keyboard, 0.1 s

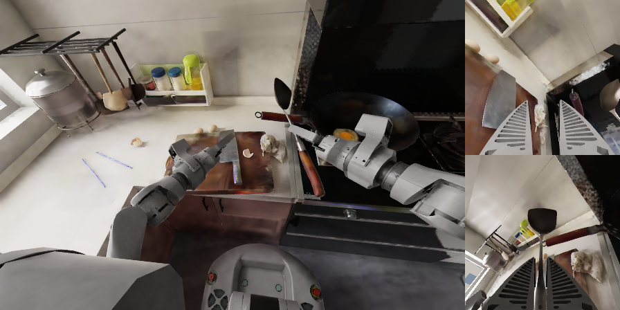R 150 388 403, -50 27 82, 70 69 19, 21. L -63 489 476, 48 27 83, 59 -80 -8, 55. Base. Head 9 50. Camera 663, -7 77 64, 100 9 0

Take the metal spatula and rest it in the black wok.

R> d10 r1 k1 l2 x21 L> f5 s1 k1 j4 x1
